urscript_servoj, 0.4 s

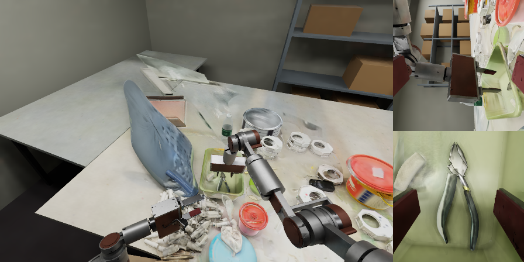R joints 148 -102 -98 -36 -5 79 20, 660 -144 87, 29 -2 -96, -9 -100 0, 62. L joints -85 -81 139 -93 64 -17 25, 423 -8 205, 43 -90 -1, 0 1 -100, 84. Torso joints 112. Base. Camera 57 -1 838, 78 0 -62, 1 -100 1
servoj([2.5876, -1.7853, -1.7153, -0.6293, -0.0856, 1.3829, 0.3506]) # right
rq_move(66) # right
servoj([-1.4849, -1.4089, 2.4251, -1.6229, 1.1209, -0.2881, 0.4325]) # left
rq_move(0) # left
set_torso([0.112])
set_base([0.000, 0.000, 0.0000])

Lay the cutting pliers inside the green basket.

servoj([2.4965, -1.7483, -1.7150, -1.0650, -0.0582, 1.7002, 0.2192]) # right
rq_move(0) # right
rq_move(1) # left
set_base([0.000, 0.000, 0.0013])
